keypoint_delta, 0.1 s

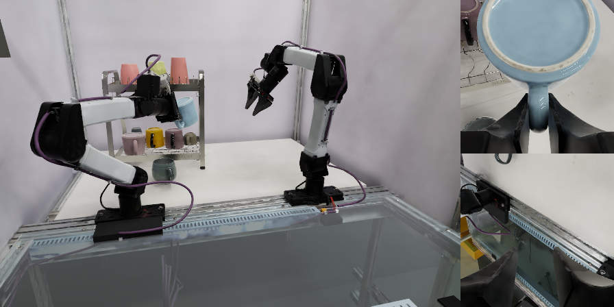R 78 185 1097, -67 74 0, 70 64 33, 39. L -196 204 1049, 28 16 95, 94 -23 -24, 16. Camera 469, 0 31 95, 100 0 0

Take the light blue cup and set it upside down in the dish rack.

R500499501507512509509498543 L486510519497506497527495493
